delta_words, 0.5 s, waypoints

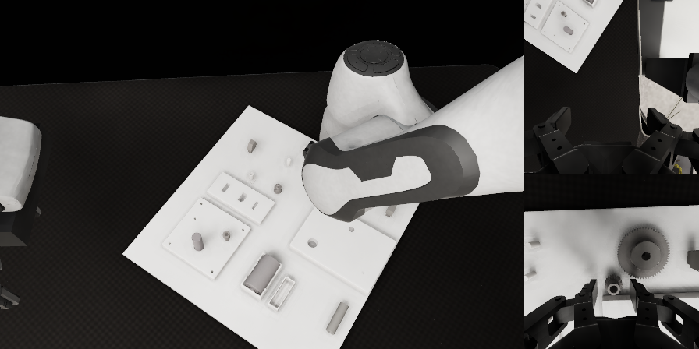R 130 732 392, 0 100 0, 82 0 -58, 38. L -243 449 167, 1 100 0, 2 0 -100, 85. Camera 771, 0 87 50, 100 0 0

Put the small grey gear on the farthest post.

R away 1 tipaway 0 close 38
